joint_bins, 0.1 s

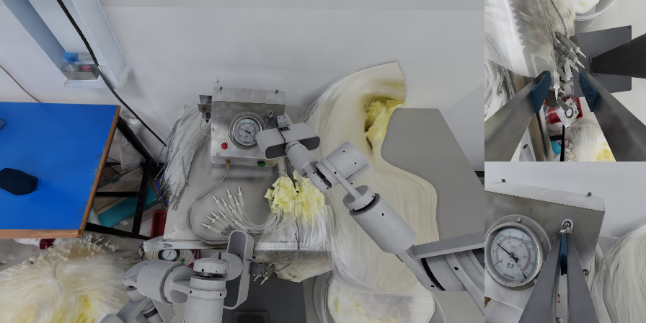R joints -9 98 31 -42 25 50 37, 764 -50 174, 86 22 -46, 25 -97 1, 0. L joints -134 -109 155 -102 -45 115 4, 315 18 24, -3 -26 -97, -99 14 0, 40. Torso joints 85. Base. Camera 343 42 715, 44 1 -90, 2 -100 0

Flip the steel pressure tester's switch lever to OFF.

129 129 129 132 129 126 125 0 128 128 128 128 128 128 128 109 128 128 128 128
